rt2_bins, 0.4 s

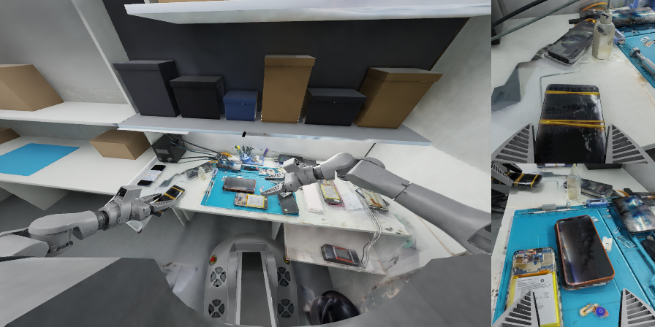R 329 -73 52, 25 74 -62, 95 -30 2, 90. L 275 409 28, 73 -27 -63, -38 -92 -5, 77. Base. Camera -108 25 590, 75 0 -66, 0 -100 -1

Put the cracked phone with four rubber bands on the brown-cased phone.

0 121 118 129 127 132 124 62 129 130 139 128 128 129 121 128 128 128
